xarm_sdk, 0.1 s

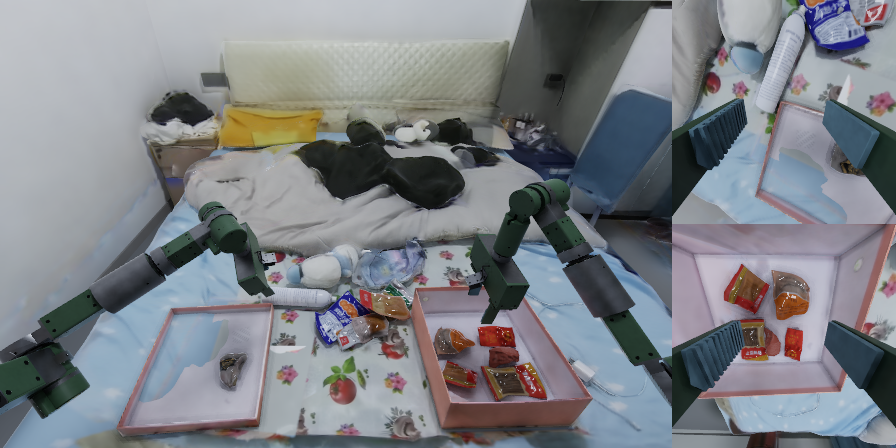R 619 -349 192, 1 1 -100, 100 0 1, 75. L 722 170 176, 30 -18 -94, -92 -30 -24, 71. Base. Camera 136 -3 786, 80 -1 -59, -2 -100 0
right.set_servo_cartesian([619.5, -348.5, 191.6, 179.6, -0.4, 90.1])
right.set_gripper_position(741)
left.set_servo_cartesian([722.1, 170.3, 175.9, -165.7, -14.9, -75.6])
left.set_gripper_position(706)
base.move(0.0, 0.0, 0.0)

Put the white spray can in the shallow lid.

right.set_servo_cartesian([619.4, -348.7, 191.7, 179.6, -0.4, 90.1])
right.set_gripper_position(736)
left.set_servo_cartesian([736.5, 153.6, 146.3, -165.3, -14.3, -81.5])
left.set_gripper_position(704)
